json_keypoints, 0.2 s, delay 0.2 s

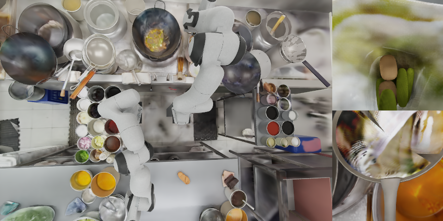R 612 -303 239, 5 0 -100, -2 -100 0, 11. L -744 158 63, 1 3 -100, 35 94 3, 8. Camera -89 -3 1053, 7 -8 -99, 0 -100 8
{"right": {"points": [606.0, -302.6, 359.3, 612.0, -287.6, 239.4, 611.4, -318.5, 239.5]}, "left": {"points": [-745.7, 154.3, 182.5, -739.1, 171.2, 63.0, -749.0, 144.5, 62.1]}}

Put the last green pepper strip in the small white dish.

{"right": {"points": [606.2, -302.4, 359.3, 612.0, -292.9, 239.4, 611.6, -312.9, 239.4]}, "left": {"points": [-756.3, 153.7, 167.6, -745.9, 179.5, 47.8, -765.4, 129.2, 47.4]}}
